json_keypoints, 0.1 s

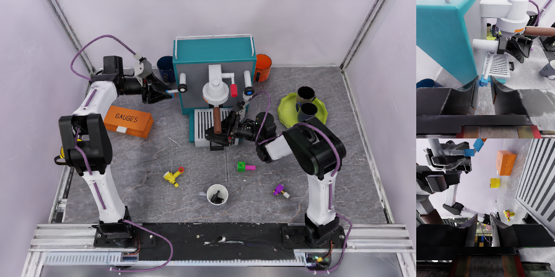R 316 30 140, 24 97 0, -1 0 -100, 32. L 451 174 198, 17 -97 -17, -98 -18 -1, 27. Camera -162 11 952, 49 3 -87, 1 -100 -2
{"right": {"points": [287.1, -86.5, 139.3, 316.3, 29.8, 165.6, 316.0, 30.0, 113.5]}, "left": {"points": [430.5, 290.0, 217.7, 428.4, 169.4, 197.3, 474.5, 177.7, 197.7]}}

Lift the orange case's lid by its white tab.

{"right": {"points": [287.1, -86.6, 139.5, 316.4, 29.7, 166.1, 316.1, 29.9, 113.7]}, "left": {"points": [424.2, 297.8, 218.8, 422.5, 177.5, 197.9, 467.5, 185.4, 198.2]}}
